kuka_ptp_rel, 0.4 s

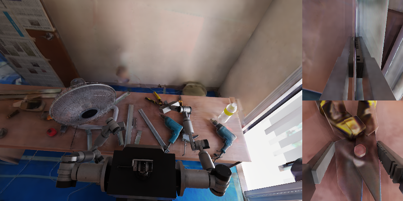R joints 149 -92 -104 -38 29 58 -27, 670 -119 30, 56 38 -74, 54 -84 -2, 48. L joints -108 -95 135 -121 -3 132 -65, 366 248 58, 15 2 -99, 30 -95 3, 3. Camera -134 -24 1275, 57 1 -82, 5 -100 2

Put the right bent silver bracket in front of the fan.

R: PTP_REL {A1 -0.57, A2 1.34, A3 3.59, A4 -4.98, A5 -11.93, A6 7.51, A7 13.63}
R: GRIP(32.5)
L: PTP_REL {A1 8.64, A2 12.39, A3 -13.08, A4 -12.41, A5 -4.58, A6 -0.53, A7 11.66}
L: GRIP(0.0)
